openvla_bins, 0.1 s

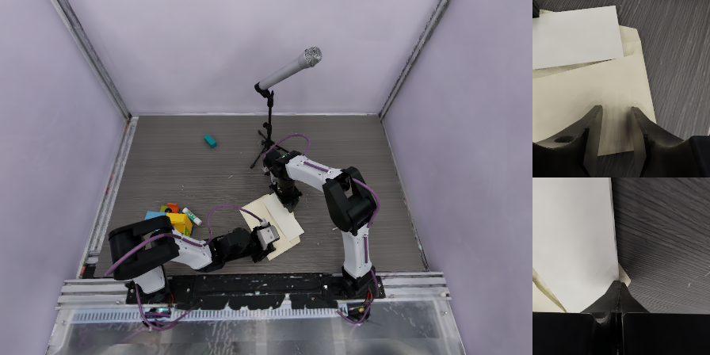R 85 114 1020, 1 53 85, 87 -42 25, 0. L 19 227 943, 82 -7 57, 38 80 -46, 30. Camera 951, 2 -51 -86

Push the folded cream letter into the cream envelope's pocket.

128 130 131 127 128 128 0 128 128 128 128 128 128 83
